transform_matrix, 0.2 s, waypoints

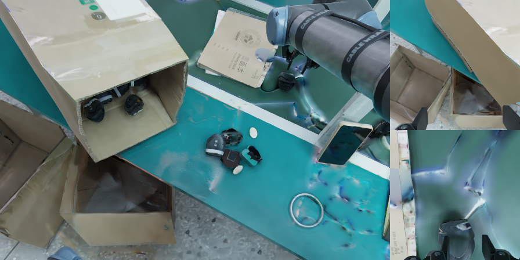R 667 -381 63, 0 0 -100, -47 -88 0, 42. L 368 361 419, 48 2 -88, 0 -100 -2, 88. Camera 97 -16 756, 47 -5 -88, -6 -100 3
right matrix: 0.883 -0.469 -0.003 0.667 -0.469 -0.883 0.003 -0.381 -0.004 -0.001 -1.000 0.063; gripper: 0.042
left matrix: 0.879 -0.003 0.477 0.368 -0.013 -1.000 0.018 0.361 0.477 -0.022 -0.879 0.419; gripper: 0.088

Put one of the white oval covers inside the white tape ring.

right matrix: 0.883 -0.469 0.004 0.668 -0.469 -0.883 0.002 -0.381 0.003 -0.004 -1.000 0.073; gripper: 0.040
